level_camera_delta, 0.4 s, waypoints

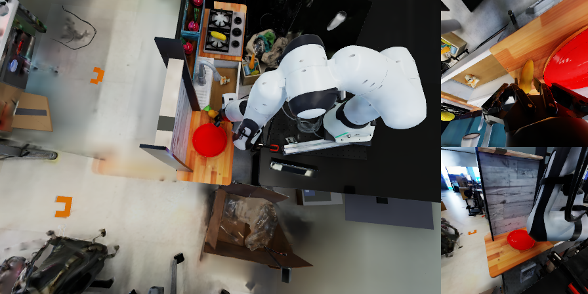R 4 1117 413, -36 90 24, -55 0 -83, 47. Camera 1144, 2 98 21, 100 -2 0

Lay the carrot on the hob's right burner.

R495507503501500502453
